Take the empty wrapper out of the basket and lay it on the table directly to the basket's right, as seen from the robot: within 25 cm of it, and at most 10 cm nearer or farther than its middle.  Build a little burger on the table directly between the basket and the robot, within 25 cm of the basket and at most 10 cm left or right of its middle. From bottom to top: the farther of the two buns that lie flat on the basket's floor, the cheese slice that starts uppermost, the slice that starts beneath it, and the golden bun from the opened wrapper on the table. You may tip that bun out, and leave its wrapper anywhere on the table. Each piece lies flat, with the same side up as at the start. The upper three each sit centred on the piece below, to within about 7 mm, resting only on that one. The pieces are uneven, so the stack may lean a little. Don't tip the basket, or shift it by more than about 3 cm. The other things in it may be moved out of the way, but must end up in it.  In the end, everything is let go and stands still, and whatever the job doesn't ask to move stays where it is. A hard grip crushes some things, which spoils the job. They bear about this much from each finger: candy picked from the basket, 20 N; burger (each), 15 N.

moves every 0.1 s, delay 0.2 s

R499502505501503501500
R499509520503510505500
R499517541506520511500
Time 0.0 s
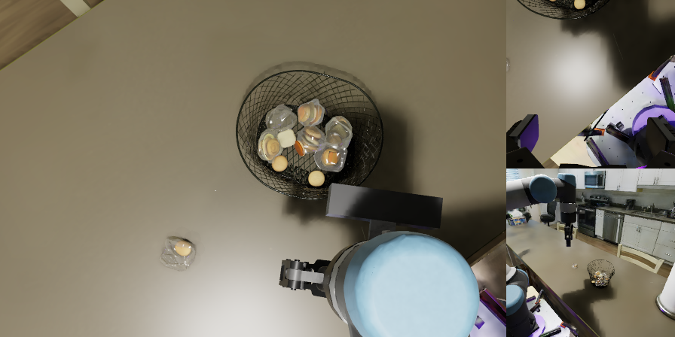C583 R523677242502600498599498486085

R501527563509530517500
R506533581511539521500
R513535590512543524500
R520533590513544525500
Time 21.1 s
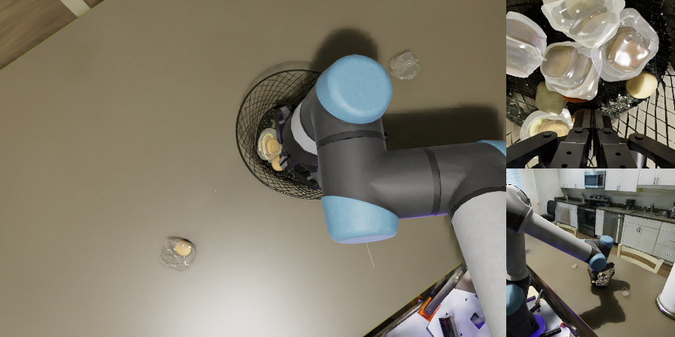C583 R511747282480597486543496410002

R495499507500506501499
R492498511500508501499
R491498513500509502499
R490497515500509503499
R489496516500509504499
R491496513500507503499
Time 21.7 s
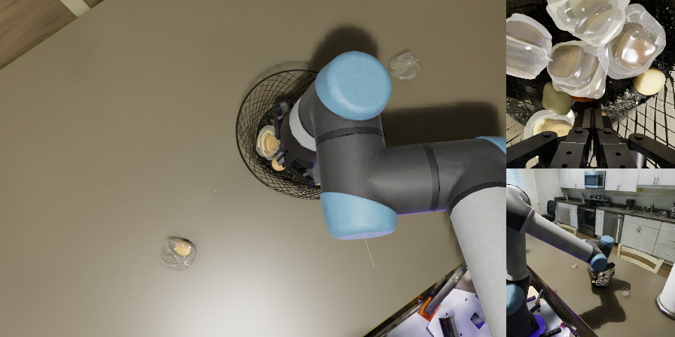C583 R509747284478597487537496407002

R492496513500507503499
R494496514500508503499
R495496513500508503499
R497496510500506502499
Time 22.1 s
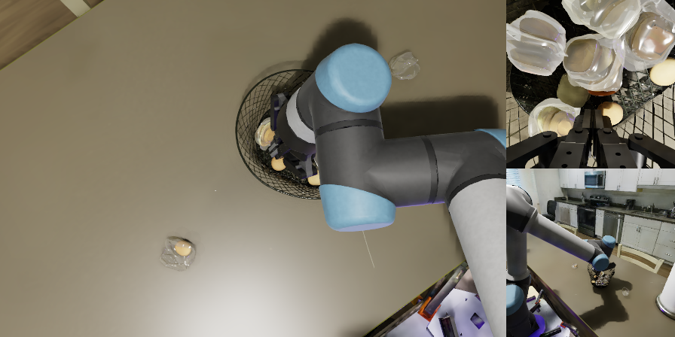C583 R507747287475596488531497405002

R498497508500504501499
R501496503502496498499
R503495500504489495499
R505494496506482493499
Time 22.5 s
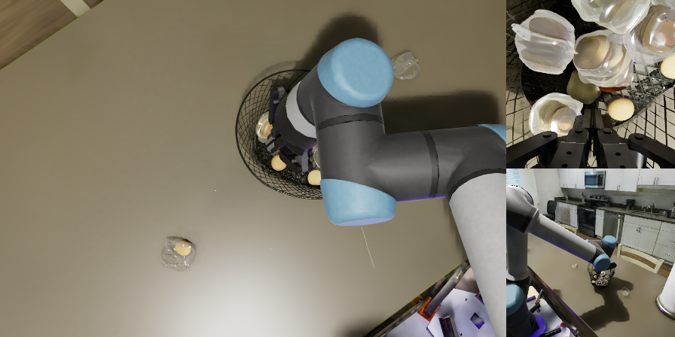C583 R506746289473596489527497404002

R506492494508477491499
R506491493509475490499
R506491493509474489499
R506491492509474489499
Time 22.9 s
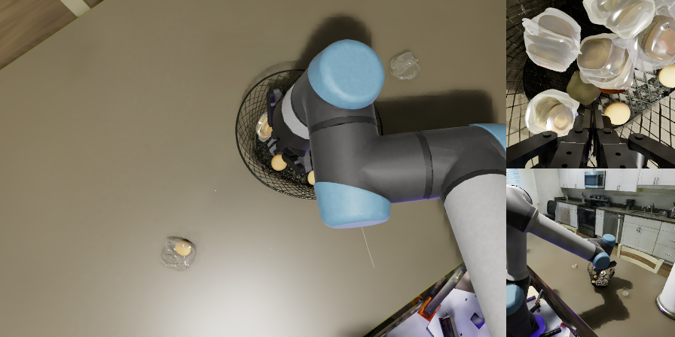C583 R507745288480598490541499409002

R506491492509473489499
R506491492509473489499
R506491491509473489499
R505492493507480492499
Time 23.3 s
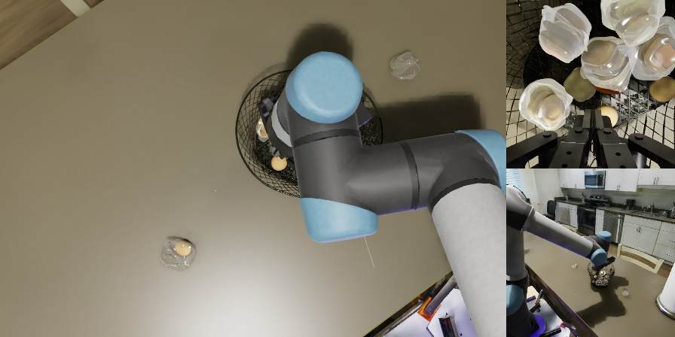C583 R509744286491599494560501420002

R504494495504486494499
R502495498503492497529
R501496499501496498529
R500497500501498499529
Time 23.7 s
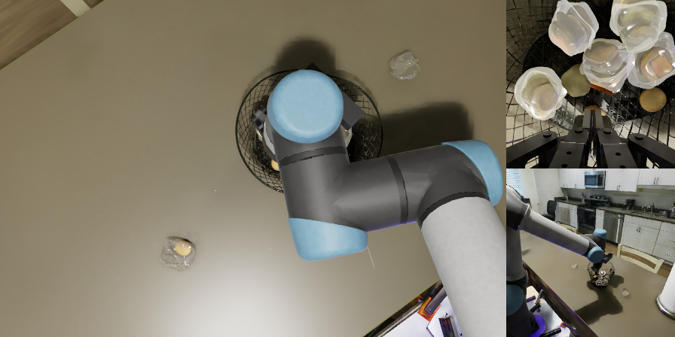C583 R510743284498600498572500430002

R500497500501499500529
R500497500501499500519
R500498500
hold
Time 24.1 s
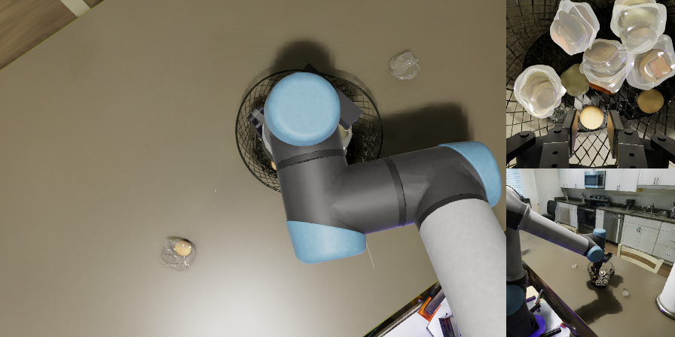C583 R510742284499600498573500432030

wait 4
R500508500
R499522499
R499528498
R499526498
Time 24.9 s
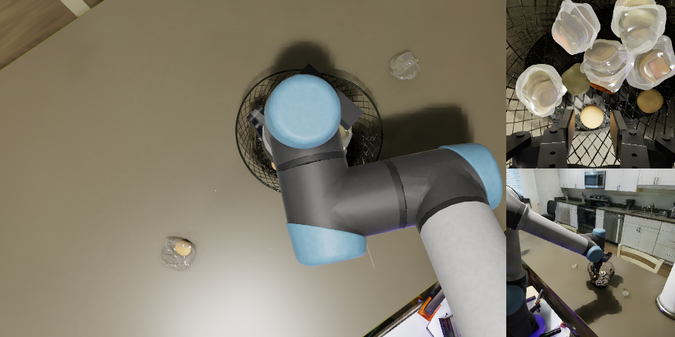C583 R510743284499600499573500432030

R499519499
R499512499
R499507499
R500504499
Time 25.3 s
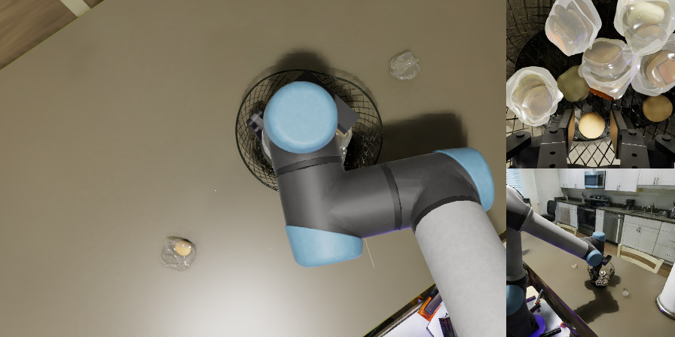C583 R510748284499600499574501432030

R500503499
R500502500
hold
hold
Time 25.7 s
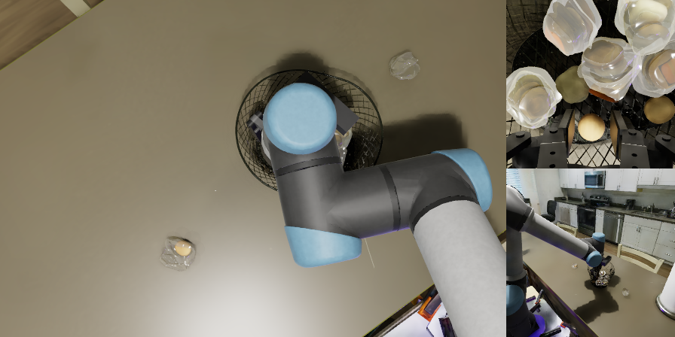C583 R510749284499600499573500432030

hold
hold
R500499500500500500492
R500499500500500500492
R500499501500500500492
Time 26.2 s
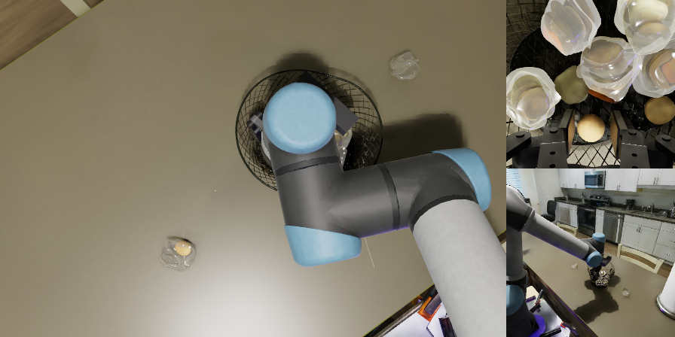C583 R510749284499600499573500432030

hold
hold
hold
hold
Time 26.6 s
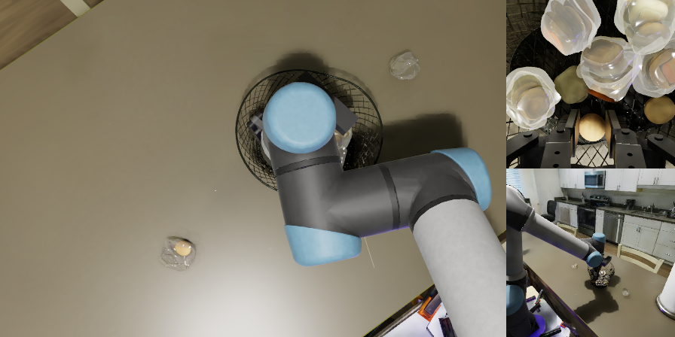C583 R510749284499600499573500432022

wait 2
R500497500
R500493500
R502488502
R503484503
R504480504
R505478505
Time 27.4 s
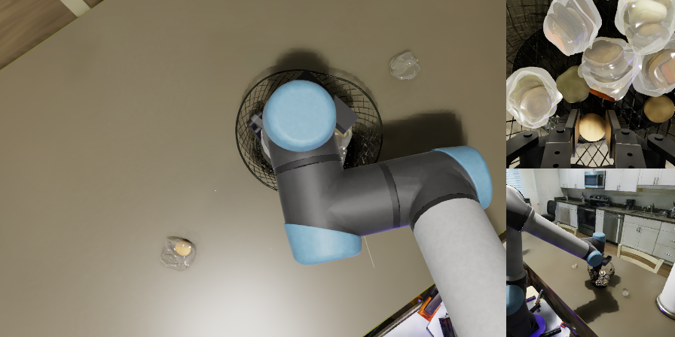C583 R510747284499600498573500432022

R504482504
R503487503
R502492502
R502495501
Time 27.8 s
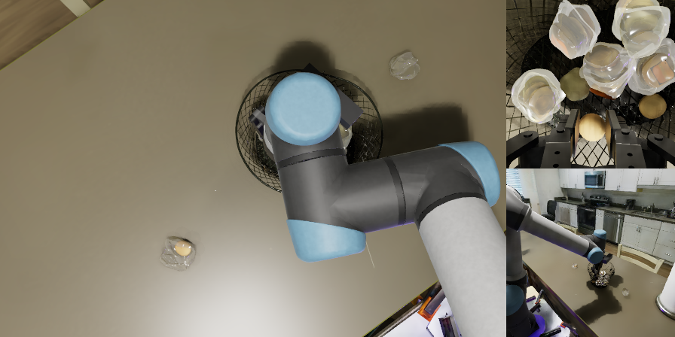C583 R510743285499600498573500432022

R501497501
hold
hold
hold
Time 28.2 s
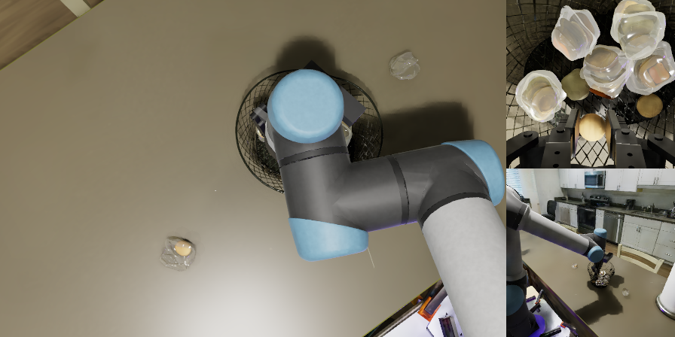C583 R511742285499600499573500432022

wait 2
R501498499500502500500
R506490496500508500500
R512478491500516500500
R519464484500526500500
R526451477500535500500
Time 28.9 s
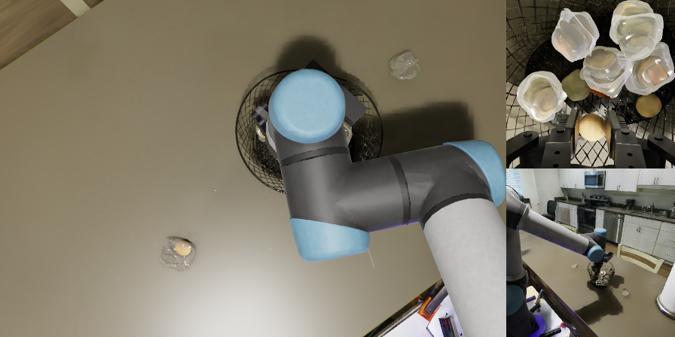C583 R512740285499600499571500430022

R531441469499543500500
R534435462499549500500
R535433456499552500500
R534435451499553500500
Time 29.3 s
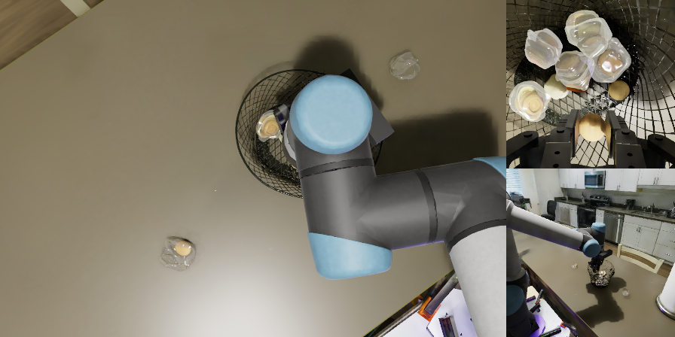C583 R518728280498600500547501412022

R532440450500552500500
R528448451500547500500
R523458457500540500500
R517471466499530500500
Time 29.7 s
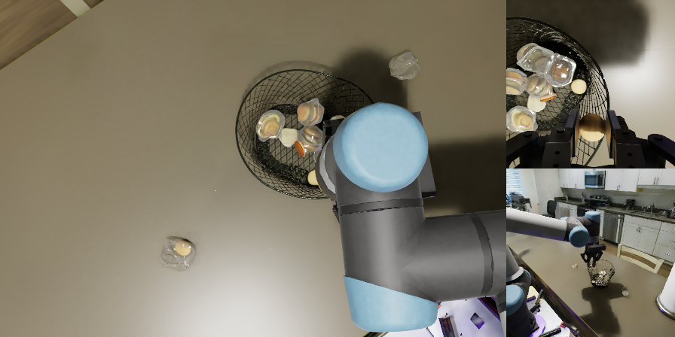C583 R526712269498600500506501400022

R511482477499520500500
R506491486499512500500
R503496492499506500500
R502499495499503500500
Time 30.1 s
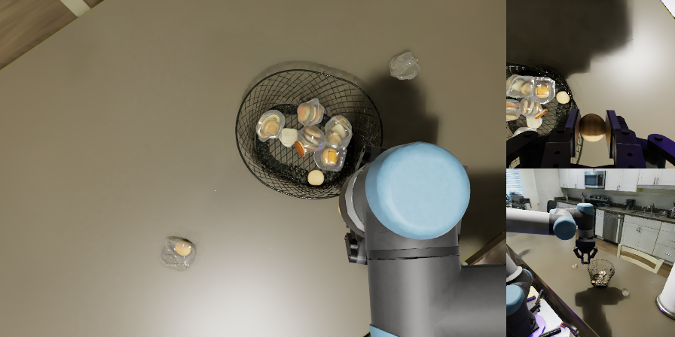C583 R530705261498600501482500402022

R501500497
R501501498
hold
hold
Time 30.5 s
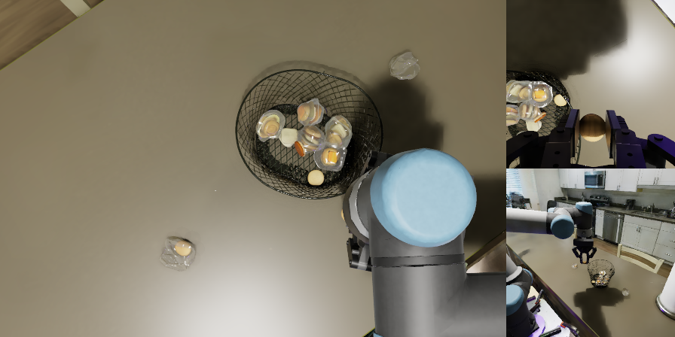C583 R530704260498600500480500402022

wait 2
R501511499
R506538496
R513574489
R519607478
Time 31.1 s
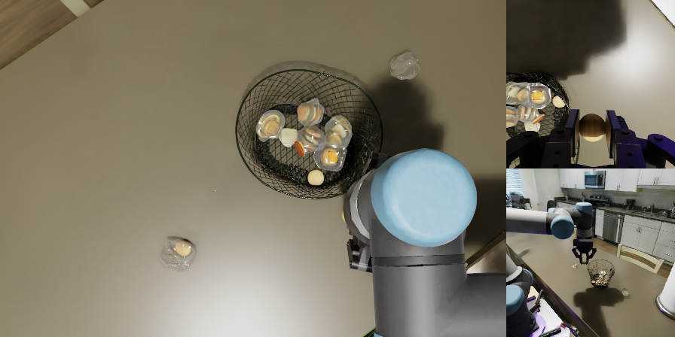C583 R530706260498600500479499402022

R522626464
R518602468
R516594461
R512572465
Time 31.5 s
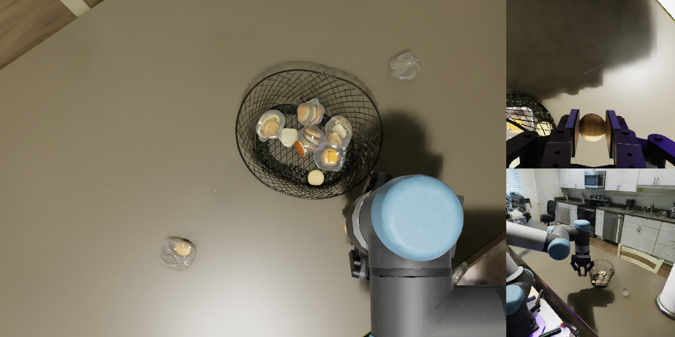C583 R535731255498600500479499402022

R508550474
R505531483
R502516491
R501508496
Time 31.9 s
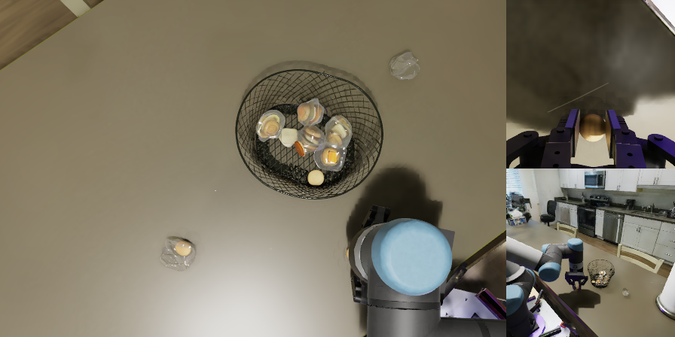C583 R537747247498600500479499402022

R500503499
hold
hold
hold
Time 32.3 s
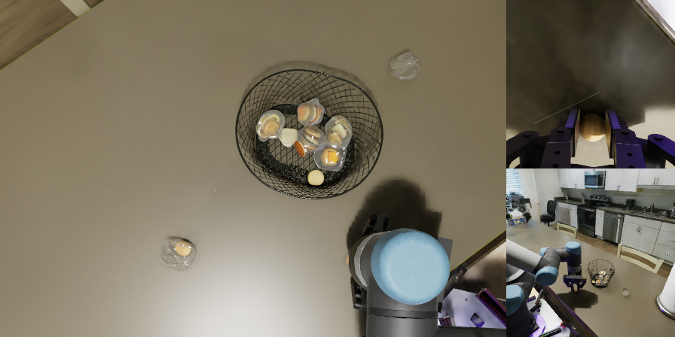C583 R538749246498600500479500402022

hold
R500499501500500500509
R500499501500500500509
R500499501500500500509
R500499501500500500509
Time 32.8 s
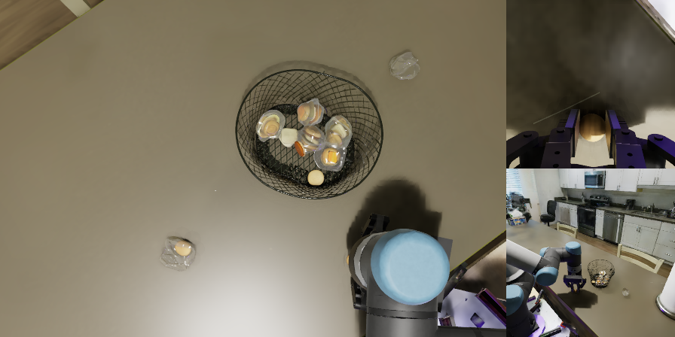C583 R538749246498600500480500402022

hold
hold
hold
hold
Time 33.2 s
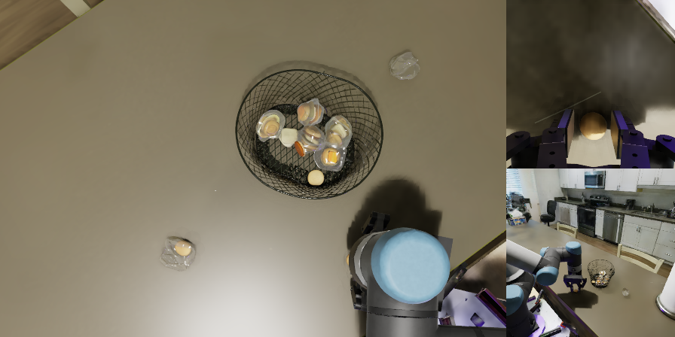C583 R538749246498600500480500402031

R499495503
R497480511
R493458523
R489433532500501499500
R484410537
R481395536
R480390530500502498500
